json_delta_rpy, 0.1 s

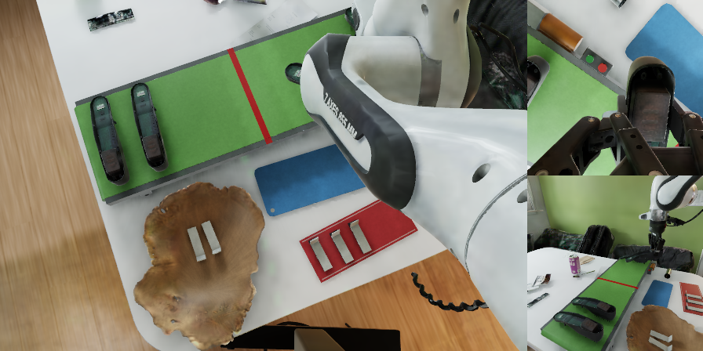R 604 9 185, 1 -3 -100, -86 51 -3, 40. Camera 298 178 854, 24 0 -97, 5 -100 1

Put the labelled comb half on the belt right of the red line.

{"arm": {"position": {"x": 16.3, "y": -0.9, "z": 0.1}, "rotation": {"roll": 0.0, "pitch": 0.0, "yaw": -5.2}, "grip": 0.00}}
